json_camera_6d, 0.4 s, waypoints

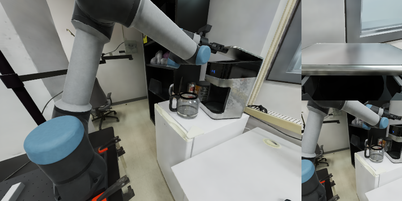R 404 -283 555, 96 24 13, 2 41 -91, 85. Camera 416, -7 -91 -42
{"arm": {"position": [0.404, -0.283, 0.555], "rotation": [0.268, -0.879, -0.394, 0.019, 0.413, -0.910], "gripper": 0.085}}

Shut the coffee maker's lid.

{"arm": {"position": [0.393, -0.262, 0.565], "rotation": [0.326, -0.862, -0.388, 0.018, 0.416, -0.909], "gripper": 0.085}}
